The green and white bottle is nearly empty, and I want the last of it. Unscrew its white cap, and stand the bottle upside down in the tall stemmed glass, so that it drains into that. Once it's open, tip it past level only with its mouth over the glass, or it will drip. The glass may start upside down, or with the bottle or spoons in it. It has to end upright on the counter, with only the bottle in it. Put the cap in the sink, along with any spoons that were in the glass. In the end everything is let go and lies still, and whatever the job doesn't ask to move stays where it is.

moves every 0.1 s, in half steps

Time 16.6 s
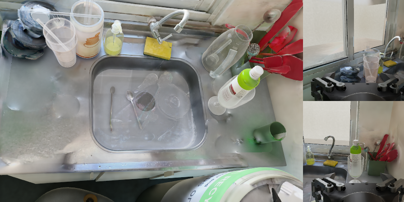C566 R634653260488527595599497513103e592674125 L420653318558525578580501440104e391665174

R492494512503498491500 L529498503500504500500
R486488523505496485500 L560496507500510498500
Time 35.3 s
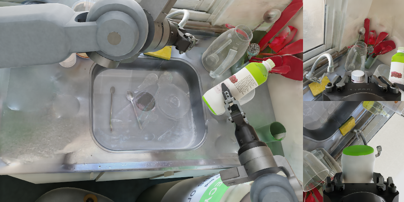C566 R598657321491533594434428519066e639643167 L565636345567561543566478428030e426612302

R502520489495500519490 L486530488499502506490
R496520489496498523490 L485530486501502504490
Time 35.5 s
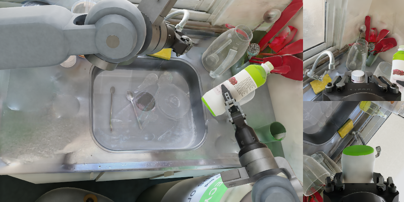C566 R597658320489533594439423519066e639643165 L563638344566562543566479428030e425612302

R501522486496498523490 L484538489499504506490
R501516492496500513490 L491524494
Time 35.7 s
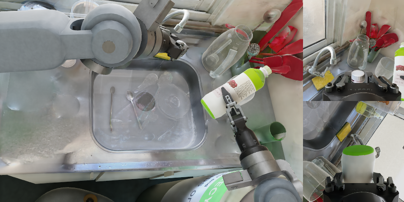C566 R597659319486533594443420519066e638643163 L562641343565563542566480427030e424613302

R501514494496500511490 L495516495e490486490
R497512494498498513490 L493518493e487482486
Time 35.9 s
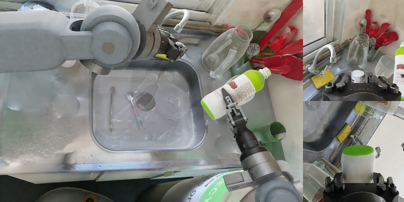C566 R597659318486533593446419520066e637643162 L562643343565564541565480427030e423612301

R499512494498498513490 L491518494500502502490
R501514494496500511490 L493514495
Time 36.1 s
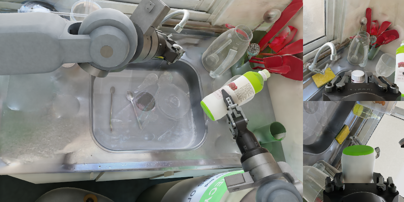C566 R597660318484532593449416520066e637643161 L561645342565564541565481427030e422611300

R499512494498500511490 L495512497500502502490
R497510496497500509490 L495512495e497486492
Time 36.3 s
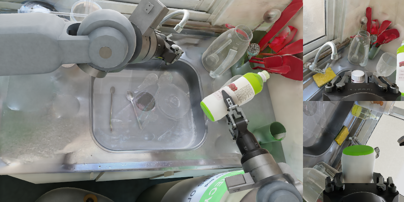C566 R597661317483532593452415521066e636643160 L560646342565565541565481426030e421611300

R497512496497498509490 L497512494e496482491
R499510496497498509490 L495508497500500502490
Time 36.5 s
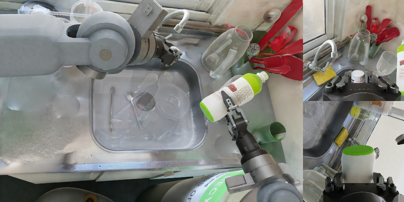C566 R597661317481532593454414521066e636643160 L560647342564565541565482426030e421609299

R501510496497500509490 L495508497
R500508498 L497504496
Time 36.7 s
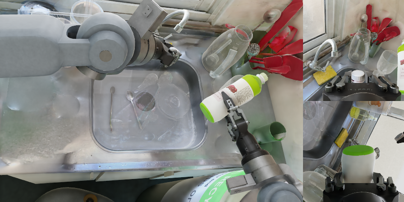C566 R597661316481532593455413521066e636643159 L560648341564565540565482426030e421609299

R498506498
R498506498
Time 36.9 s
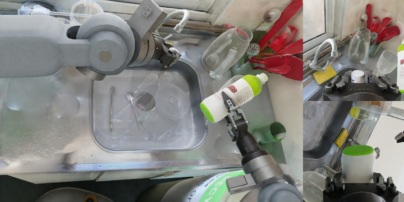C566 R597662316481532593456413521066e636643159 L560648341564565540565482426030e421609299

R498504500
R498504500
R498504500
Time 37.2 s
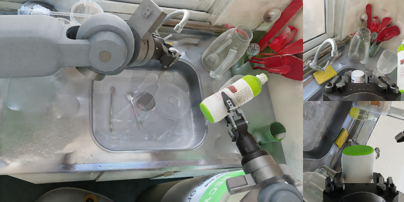C566 R597662316481533593456413522066e636643159 L559648341564565540565482426030e421609299

hold
hold
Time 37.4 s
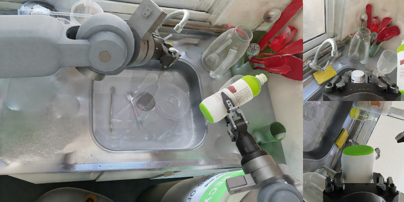C566 R597662316481533593456413522066e636643159 L559648341564565540565482426030e421609298

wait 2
R492498510499506514490 L495526495499502504490
R485494519495512529490 L490550492499504506490
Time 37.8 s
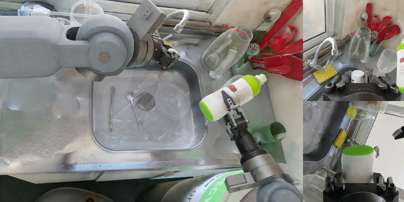C566 R596662318481532593464410524066e637643161 L559650341563566540565483426030e420610299

R482492524494512534490 L486564488499504508490
R482488522494512534490 L485566486497504509490e493498497
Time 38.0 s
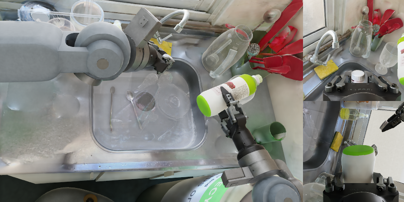C566 R594661320481532593477407528066e638643164 L557657340562568539564484425030e420611299

R487484521494512534490 L487564486497506509490e497492494
R491482520494514534490 L486562488499504508490
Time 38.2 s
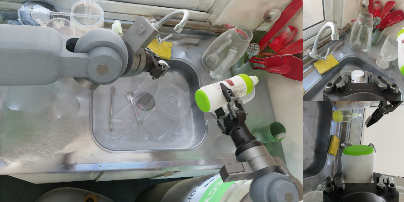C566 R593660322481533593491405531066e639642167 L556663339561570537563486424030e419610298

R497478519494514534490 L486562488499504508490
R499474518496512533490 L487566486499506508490
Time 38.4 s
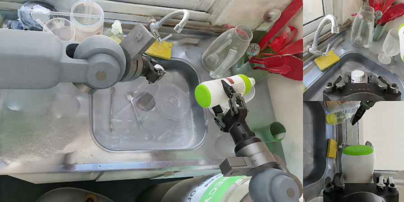C566 R592659323482533593502406534066e640642169 L555668338560571537563487423030e419611299

R505470519498514533490 L487566486499504508490e502496500
R509470519496514533490 L487566486497504509490e504488497
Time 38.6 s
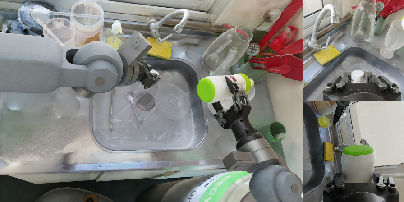C566 R593657325482533593519409536066e641642172 L553676336558574535562489423030e419611299

R511470518496514535490 L487562486499506508490
R516468520496514535490 L486562488499504508490
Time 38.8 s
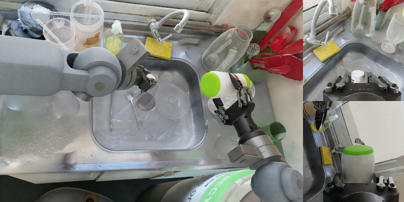C566 R594655327483532593533413536066e642642174 L552682335556575535561491421030e419611299

R518470519496514533490 L487566484499504508490
R522470520498514533490 L487564486499506508490e511496502
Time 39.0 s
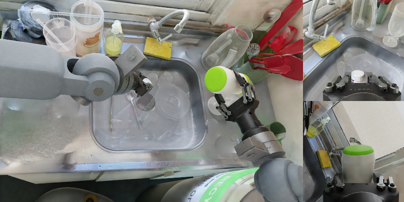C566 R595653328483532593543417537066e642641175 L551687335555576534561492421030e419613299

R526472520498514533490 L487566484497506509490e513490502
R528474517496514533490 L486562488499504508490
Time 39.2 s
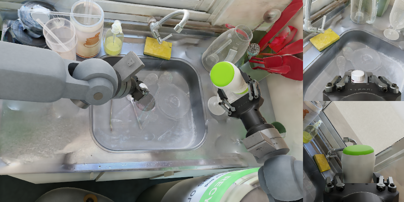C566 R598651331484532593557426535066e642641177 L549695333553578533559493420030e421612300

R529472517496512535490 L488560488499504508490
R534474518498512535490 L487564484497504509490
